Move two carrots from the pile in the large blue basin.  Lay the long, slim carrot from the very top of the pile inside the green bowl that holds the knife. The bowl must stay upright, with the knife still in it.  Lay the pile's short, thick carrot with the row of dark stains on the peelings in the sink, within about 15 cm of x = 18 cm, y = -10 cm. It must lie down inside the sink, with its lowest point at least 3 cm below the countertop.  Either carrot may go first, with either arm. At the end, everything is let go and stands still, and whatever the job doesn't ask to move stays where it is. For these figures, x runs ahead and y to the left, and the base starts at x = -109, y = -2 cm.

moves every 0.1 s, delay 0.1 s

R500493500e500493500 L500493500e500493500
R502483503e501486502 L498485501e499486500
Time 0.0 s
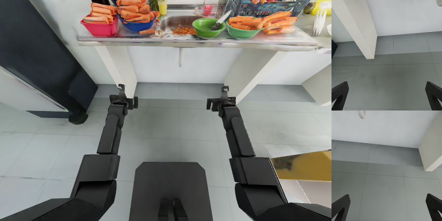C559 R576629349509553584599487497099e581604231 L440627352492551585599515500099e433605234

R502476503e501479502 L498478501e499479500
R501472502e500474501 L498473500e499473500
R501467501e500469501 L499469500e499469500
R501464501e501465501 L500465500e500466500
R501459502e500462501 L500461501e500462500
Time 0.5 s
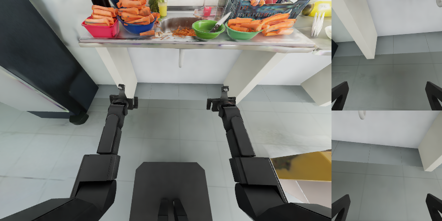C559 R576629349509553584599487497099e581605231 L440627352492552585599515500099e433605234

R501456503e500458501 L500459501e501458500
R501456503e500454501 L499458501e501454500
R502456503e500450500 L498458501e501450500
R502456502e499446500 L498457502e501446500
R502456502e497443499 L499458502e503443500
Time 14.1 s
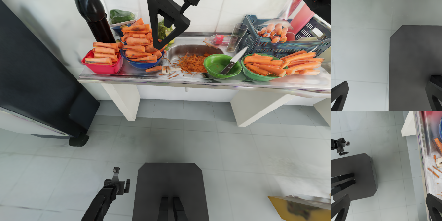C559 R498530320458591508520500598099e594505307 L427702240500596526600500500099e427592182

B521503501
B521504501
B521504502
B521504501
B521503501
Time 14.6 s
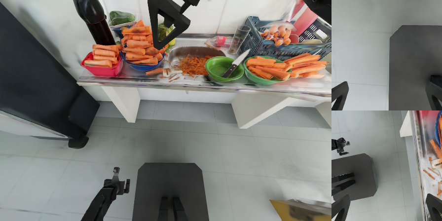C559 R498530320458591508520500598099e594505307 L427702240500596526600500500099e427592182

B521503501
B521503501
B521503501
B521504502
B521504501
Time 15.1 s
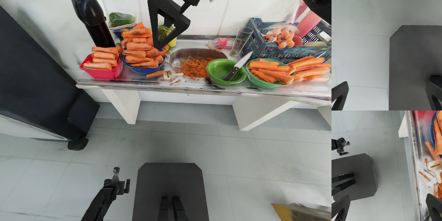C559 R498530320458591508520500598099e594505307 L427702240500596526600500500099e427592182

B521504501
B520503501
B520503501
B520503501
B521503501
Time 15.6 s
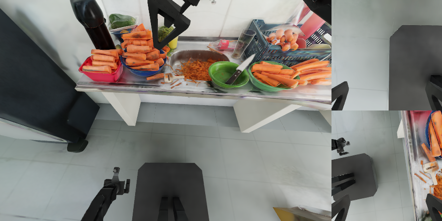C559 R498530320458591508520500598099e594505307 L427702240500596526600500500099e427592182

B521503501
B521503502
B521504502
B521504501
B521504501
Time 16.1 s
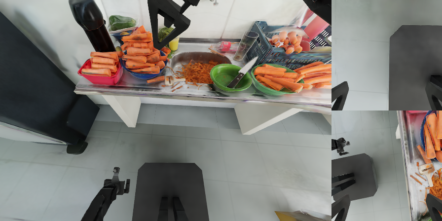C559 R498530320458591508520500598099e594505307 L427702240500596526600500500099e427592182

B521503501
B521503501
B521503501
B521503501
B521504501
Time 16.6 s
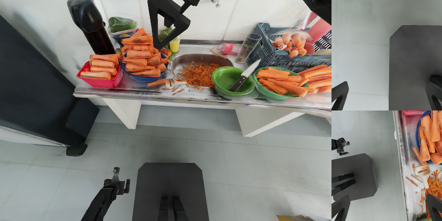C559 R498530320458591508520500598099e594505307 L427702240500596526600500500099e427592182

B521504501
B521504501
B521503502
B521503502
B521503501
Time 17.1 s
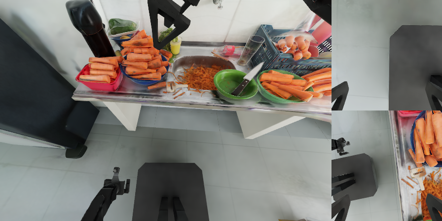C559 R498530320458591508520500598099e594505307 L427702240500596526600500500099e427592182

B520503501
B520503501
B520503501
B521503501
B521504501
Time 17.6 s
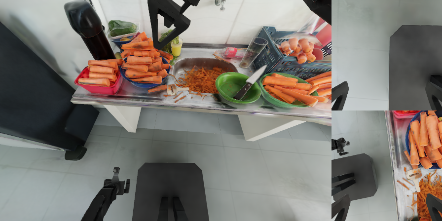C559 R498530320458591508520500598099e594505307 L427702240500596526600500500099e427592182

B521504501
B521504501
B521503502
B521503502
B521503501
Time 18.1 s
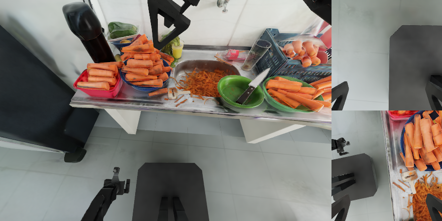C559 R498530320458591508520500598099e594505307 L427702240500596526600500500099e427592182

B521503501
B521503501
B521504501
B521504501
B521504501
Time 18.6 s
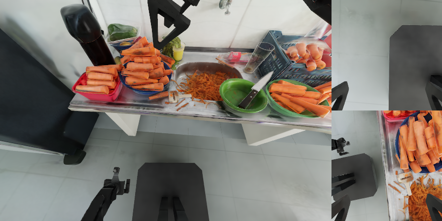C559 R498530320458591508520500598099e594505307 L427702240500596526600500500099e427592182

B521503501
B521503502
B521503502
B521503501
B521503501
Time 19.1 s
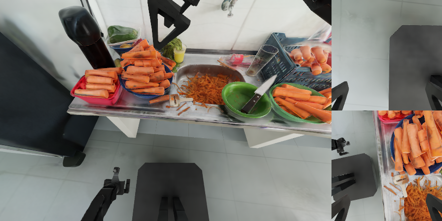C559 R498530320458591508520500598099e594505307 L427702240500596526600500500099e427592182

B521503501
B521504501
B520504501
B520504501
B520503501
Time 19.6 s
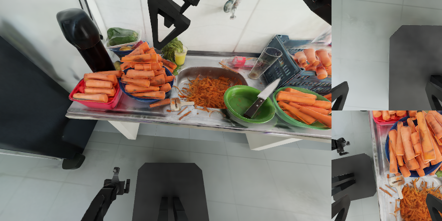C559 R498530320458591508520500598099e594505307 L427702240500596526600500500099e427592182

B521503501
B521503501
B521503502
B521503502
B521503501
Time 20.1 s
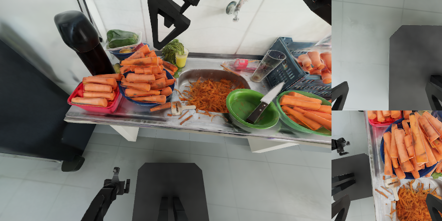C559 R498530320458591508520500598099e594505307 L427702240500596526600500500099e427592182

B521504501
B521504501
B521504501
B521503501
B521503501
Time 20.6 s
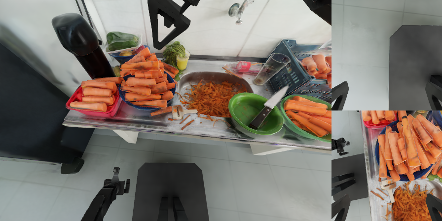C559 R498530320458591508520500598099e594505307 L427702240500596526600500500099e427592182

B521503501
B516503501
B511502501
B506502501
hold
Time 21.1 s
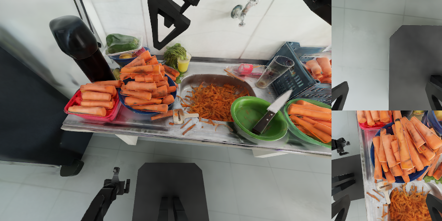C559 R498530320458591508520500598099e594505307 L427702240500596526600500500099e427592182

hold
hold
R496504503500499498500
R492509507500498497500
R482521515499496495482e479488507
R473530521499494494482e467486510
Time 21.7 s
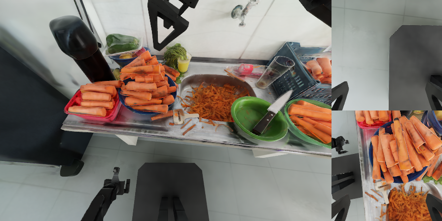C559 R496532322460591507518500598095e591505308 L427702240500596526600500500099e427592182

R472536526499494491477
R470534528499494492486
R473532526499496493480e456493510
R477530523498497493488e460490506
R488521517499499493494
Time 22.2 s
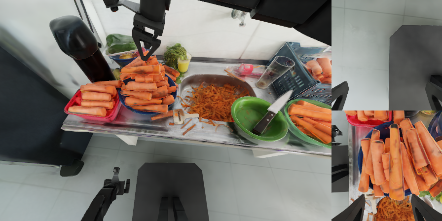C559 R483550333471596501505500600057e575503313 L427702240500596526600500500099e427592182

R488506512501500498500
R493501505e489488499
R496500502e492488499
R498497500
R496498499
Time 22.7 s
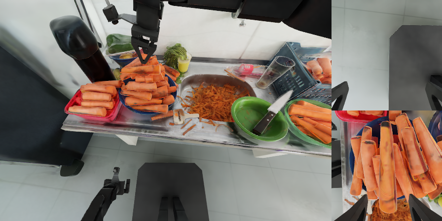C559 R481554337475597501504500600053e567500313 L427702240500596526600500500099e427592182

R496498498
R496497498
R496498499
R498498499
hold
hold
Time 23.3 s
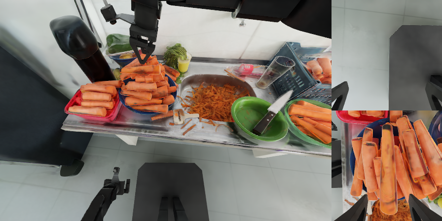C559 R480554337475597501504500600053e567500313 L427702240500596526600500500099e427592182

hold
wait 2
R499508500
R497516501
R496521500499499499500
R496525499e490503502
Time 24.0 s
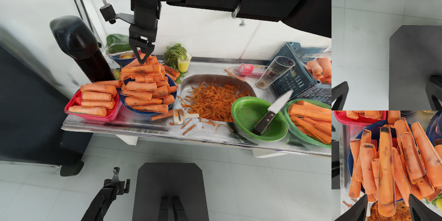C559 R479555337474596502503499600053e566500313 L427702240500596526600500500099e427592182

R498519500e492498500
R501515501
R498512501
R497512501
R499510501
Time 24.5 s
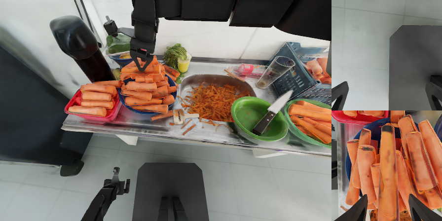C559 R478562337474597501502500600053e563501314 L427702240500596526600500500099e427592182

R499511500
R499512500
R498513500e495502501
R498513500e495502501
R500512500
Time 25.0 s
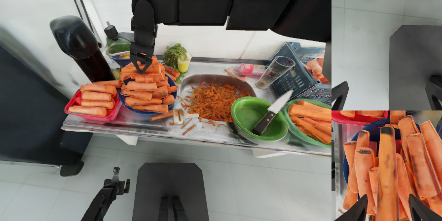C559 R477565337474597501502500600053e562502314 L427702240500596526600500500099e427592182

R499507500
R500507500
R500506500
R500506500
R501506500
R501504500
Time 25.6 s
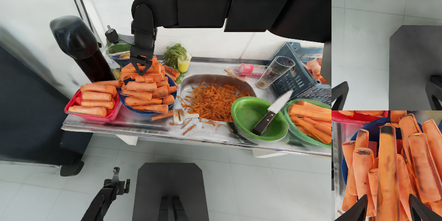C559 R476567337475597501502500600053e561502314 L427702240500596526600500500099e427592182

hold
hold
hold
hold
R500500500500500500460
R500500500500500500460
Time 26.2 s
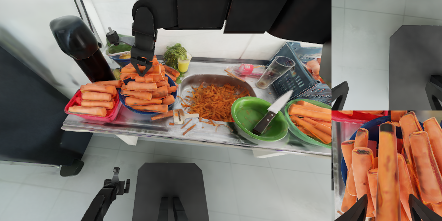C559 R477568337475597500503500600046e561503314 L427702240500596526600500500099e427592182

R500500500500500500461
R500500500500500500471
R500500500500500500471
R500500500500500500471
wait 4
R501492500
R502485500
R504466500
R506452499
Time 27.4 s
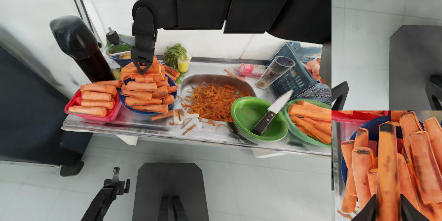C559 R477567337476597499503501600030e562502314 L427702240500596526600500500099e427592182

R521451497502496502490
R539462493501493503490
R562484488499492501490
R570494485500489501490
R573500481500488501490
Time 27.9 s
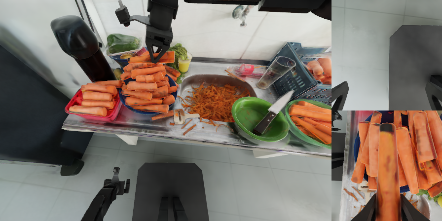C559 R493554334475597496492502600030e577495310 L427702240500596526600500500099e427592182

R572501481501488501490e562497475
R571501480500488500490e558497472
R573502481500488499490
R571499483501489501490
R570501483501490501490
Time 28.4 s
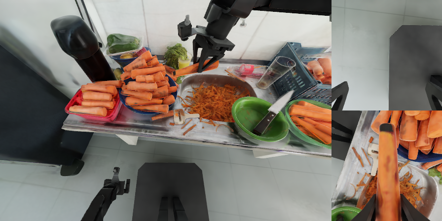C559 R529557325477597490468502595030e606497298 L427702240500596526600500500099e427592182

R567505483501490501490
R565509483500490501490
R563515484500491502490
R561518487501492502490
R559525489500494502490
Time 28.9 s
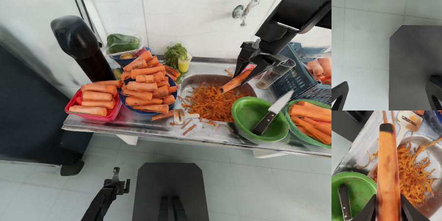C559 R563565316480597485447502585030e625504282 L427702240500596526600500500099e427592182

R558529490500494502490
R555529489500494503490
R559528486502489502490e520487465
R558531482501487502490e518488466
R556531474498487501490e515488470
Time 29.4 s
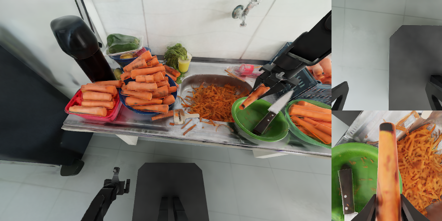C559 R588583315480597485439499579030e634508271 L427702240500596526600500500099e427592182

R538521475497492500490
R519510484498497500490
R503498498
R501494501
R500494501
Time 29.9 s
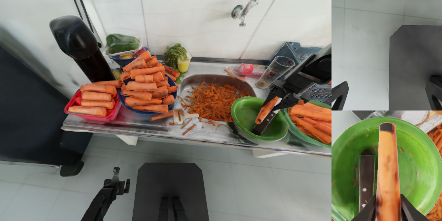C559 R601592308482596480431502572030e638506264 L427702240500596526600500500099e427592182

R500494500
R500494500
R499494500
R500495500
R499497499
R499497500
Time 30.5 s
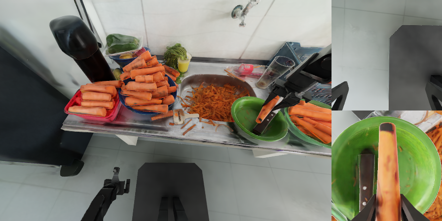C559 R602591308482597481431501572030e638505264 L427702240500596526600500500099e427592182

R499498499
hold
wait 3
R498513503
R497527506
R499535505499501499490
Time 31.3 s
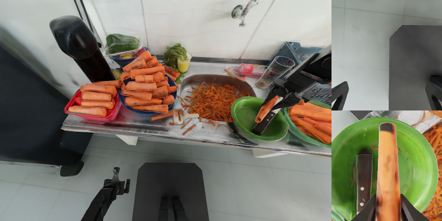C559 R601593309481597483431499572030e638506264 L427702240500596526600500500099e427592182

R498532505
R497519507
R499516506
R499516505
R499516503
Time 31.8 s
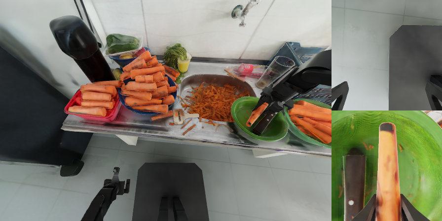C559 R601604310481597483431500572030e636511268 L427702240500596526600500500099e427592182

R498510503
R498508504
R498509504
R498511503
R498511503
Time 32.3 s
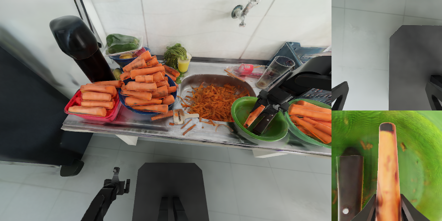C559 R601608310481597482431500573030e636513269 L427702240500596526600500500099e427592182

R498510503
R498509503
R498506503499500500517
R498504503500500500517
R498504503500500500515
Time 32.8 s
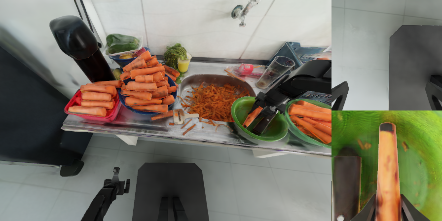C559 R601611310481597482431500573036e635515270 L427702240500596526600500500099e427592182

R498503502
R499504501
R499504502
R498502502
R498500502
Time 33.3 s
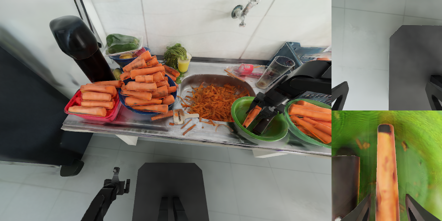C559 R601612310481597482431500573045e635515271 L427702240500596526600500500099e427592182

hold
hold
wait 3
R500493500
R500485500
R500466501
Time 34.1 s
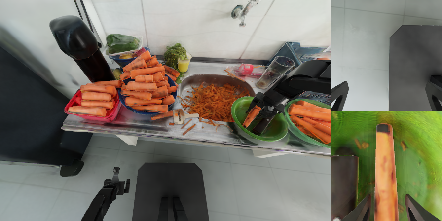C559 R601612310482596481432501573045e635515271 L427702240500596526600500500099e427592182

R499448502
R490444505503501500500
R482450505503502499500
R459458511502502501500
R445462519503504501500
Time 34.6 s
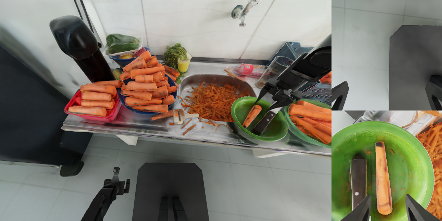C559 R596590311481596480436503577045e635507269 L427702240500596526600500500099e427592182

R435465526503503501500
R441471524501506501500e469476538
R451472528502508499500e461449536
R456467526502508495500
R452470523502507496500
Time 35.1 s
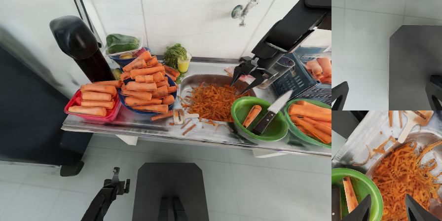C559 R562573321475595483445500584045e621498285 L427702240500596526600500500099e427592182

R451474520501506496500
R450472520501507497500
R449471523502507496500
R448474523502507497500e452482517
R447478524503507497500e456492517
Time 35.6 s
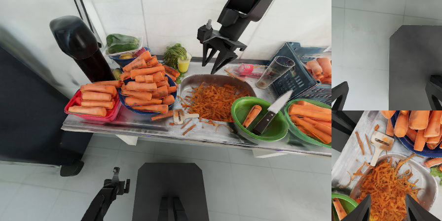C559 R533559330476596486456502590045e595479298 L427702240500596526600500500099e427592182

R442484524502507500500
R440491522501506499500
R440499523501506498500e447510518
R443503526502507498500e451520517
R437506524500507502495
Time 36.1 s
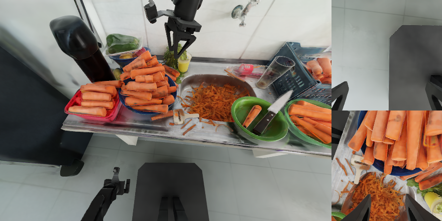C559 R503553341477597491467501595045e568478306 L427702240500596526600500500099e427592182

R436504524501507501495
R445502523502507500494e448523507
R457504522502506500500e458526505
R470503515499505503500
R483498513501504500500
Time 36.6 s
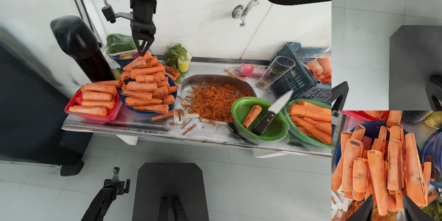C559 R475557349475597493476501597038e544490311 L427702240500596526600500500099e427592182

R494496509
R499496505
R502498502
R502498501
R502498501
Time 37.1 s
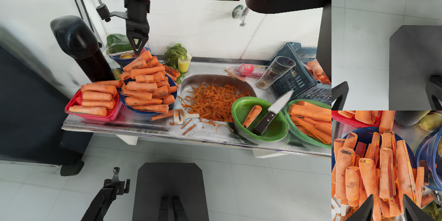C559 R472557352475597494479500598038e539492310 L427702240500596526600500500099e427592182

R502498501
R502498501
R502499501
R502499501
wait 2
R499510498500499501500
R498519496500497501500
R500517495
R498518494
R496516496e501515504
R496518496e501517504
